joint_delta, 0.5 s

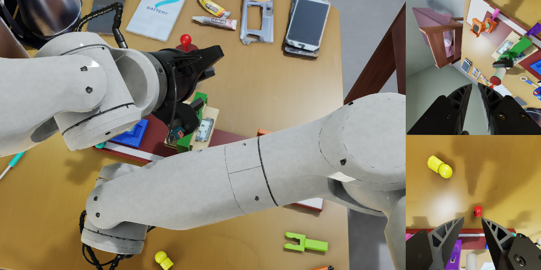R joints -10 -101 -23 -89 -17 26 70, 290 167 61, 27 4 -96, 13 99 7, 36. L joints -16 -28 20 -129 18 11 -44, 444 80 276, 59 -39 -71, -21 77 -60, 22. Camera 92 42 834, 40 4 -91, 11 -99 0

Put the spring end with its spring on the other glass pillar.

R494447498563520481528501 L500500500500500500500501
